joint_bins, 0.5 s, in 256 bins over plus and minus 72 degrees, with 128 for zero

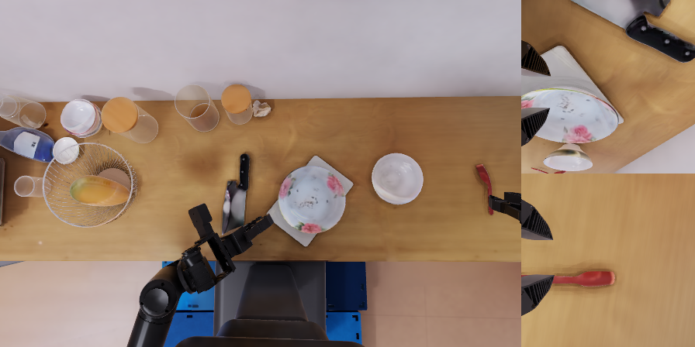R joints 24 -65 -20 -85 -30 52 42, 320 -636 94, 30 7 -95, 20 -98 -1, 38. L joints 33 16 -8 -131 91 44 39, 250 18 105, 42 -62 -66, 27 -62 74, 34. Camera 295 7 917, 11 3 -99, 2 -100 -3

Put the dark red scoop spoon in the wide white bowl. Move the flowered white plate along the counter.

114 125 143 139 130 125 130 101 123 131 118 132 133 118 135 91
